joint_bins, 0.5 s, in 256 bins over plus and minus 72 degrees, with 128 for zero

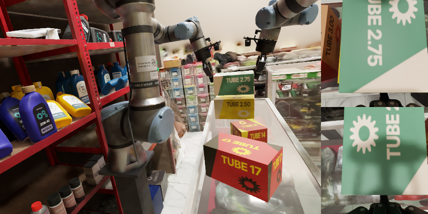R joints -50 -92 -110 -57 101 -46, 453 -117 218, 2 27 -96, 100 -7 0, 0. L joints -101 -95 -105 -69 75 82, 467 90 218, -2 -27 -96, -100 6 0, 0. Camera -561 1 405, 89 35 -28, 32 -94 -15

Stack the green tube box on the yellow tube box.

127 123 126 135 128 128 0 129 123 127 134 128 130 1
